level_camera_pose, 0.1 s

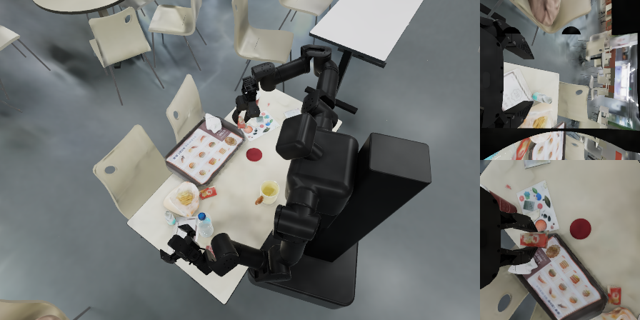R 7 1184 984, -13 99 4, -95 -11 -28, 43. L -298 1198 352, -67 59 45, 54 -2 84, 108. Camera 1312, 0 85 53, 100 0 0
R502796496487599504405489472043 L425799338433559545554498584108

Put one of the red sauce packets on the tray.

R499798495487599501406488469033
